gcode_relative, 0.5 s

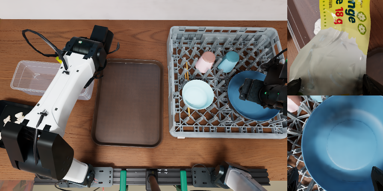R 275 -335 217, 40 -12 -91, -30 -95 0, 80. L 359 252 190, 23 47 -85, 86 -51 -5, 59. Camera 63 34 792, 33 0 -94, 0 -100 0

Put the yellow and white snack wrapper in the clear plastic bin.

T1 G91 G1 X0.0 Y0.0 Z0.0 A0.0 B0.0 C0.0 S79.6
T2 G91 G1 X28.4 Y135.3 Z-4.3 A-18.1 B4.4 C17.1 S18.3
